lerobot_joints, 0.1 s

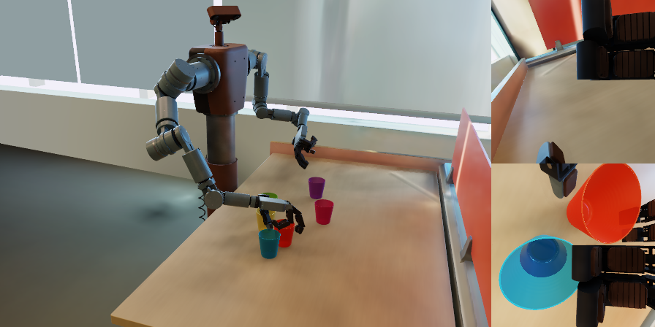R joints 137 -42 -23 48 -107 -56 2, 458 -450 67, 0 -14 -99, -100 -3 0, 81, tips -75 -63 115, -96 -155 118, -74 -171 114, -14 -82 62, 6 -92 53. L joints -81 -73 -124 77 -77 -107 -1, 362 368 87, 83 32 -46, 31 -95 -11, 146, tips -81 47 121, -118 210 87, -92 222 82, -12 83 61, 8 92 53. Torso joints 217. Base. Head -31 54. Camera 894 -1812 842, -37 87 -34, 92 39 0
{"right_j1.pos": 136.9, "right_j2.pos": -41.5, "right_j3.pos": -23.0, "right_j4.pos": 47.6, "right_j5.pos": -106.9, "right_j6.pos": -56.2, "right_j7.pos": 1.8, "right_grip.pos": 56, "right_thumb_x.pos": -74.6, "right_thumb_y.pos": -62.8, "right_thumb_z.pos": 115.5, "right_index_x.pos": -95.6, "right_index_y.pos": -154.9, "right_index_z.pos": 118.3, "right_middle_x.pos": -74.2, "right_middle_y.pos": -171.4, "right_middle_z.pos": 114.1, "right_ring_x.pos": -14.1, "right_ring_y.pos": -81.7, "right_ring_z.pos": 61.9, "right_little_x.pos": 5.5, "right_little_y.pos": -91.8, "right_little_z.pos": 53.0, "left_j1.pos": -81.2, "left_j2.pos": -73.4, "left_j3.pos": -124.3, "left_j4.pos": 77.1, "left_j5.pos": -76.9, "left_j6.pos": -107.4, "left_j7.pos": -0.9, "left_grip.pos": 100, "left_thumb_x.pos": -81.1, "left_thumb_y.pos": 47.4, "left_thumb_z.pos": 120.7, "left_index_x.pos": -117.9, "left_index_y.pos": 210.2, "left_index_z.pos": 86.9, "left_middle_x.pos": -92.3, "left_middle_y.pos": 222.2, "left_middle_z.pos": 82.3, "left_ring_x.pos": -12.1, "left_ring_y.pos": 82.5, "left_ring_z.pos": 61.1, "left_little_x.pos": 8.3, "left_little_y.pos": 91.8, "left_little_z.pos": 52.9, "t1.pos": 217.0, "forward.pos": 0.0, "left.pos": 0.0, "turn_left.pos": 0.0, "pan.pos": -31.2, "tilt.pos": 54.4}

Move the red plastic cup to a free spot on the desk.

{"right_j1.pos": 136.9, "right_j2.pos": -41.4, "right_j3.pos": -23.2, "right_j4.pos": 47.8, "right_j5.pos": -107.1, "right_j6.pos": -56.1, "right_j7.pos": 1.8, "right_grip.pos": 27, "right_thumb_x.pos": -70.5, "right_thumb_y.pos": -65.2, "right_thumb_z.pos": 113.1, "right_index_x.pos": -91.4, "right_index_y.pos": -147.0, "right_index_z.pos": 118.9, "right_middle_x.pos": -65.0, "right_middle_y.pos": -152.9, "right_middle_z.pos": 116.1, "right_ring_x.pos": -14.1, "right_ring_y.pos": -81.6, "right_ring_z.pos": 61.7, "right_little_x.pos": 5.5, "right_little_y.pos": -91.8, "right_little_z.pos": 52.8, "left_j1.pos": -81.2, "left_j2.pos": -73.4, "left_j3.pos": -124.3, "left_j4.pos": 77.1, "left_j5.pos": -76.9, "left_j6.pos": -107.4, "left_j7.pos": -0.9, "left_grip.pos": 99, "left_thumb_x.pos": -80.6, "left_thumb_y.pos": 47.0, "left_thumb_z.pos": 120.7, "left_index_x.pos": -118.0, "left_index_y.pos": 210.4, "left_index_z.pos": 86.7, "left_middle_x.pos": -92.4, "left_middle_y.pos": 222.4, "left_middle_z.pos": 82.1, "left_ring_x.pos": -12.1, "left_ring_y.pos": 82.5, "left_ring_z.pos": 61.0, "left_little_x.pos": 8.3, "left_little_y.pos": 91.8, "left_little_z.pos": 52.8, "t1.pos": 217.0, "forward.pos": -0.2, "left.pos": -0.1, "turn_left.pos": 0.0, "pan.pos": -31.1, "tilt.pos": 54.3}
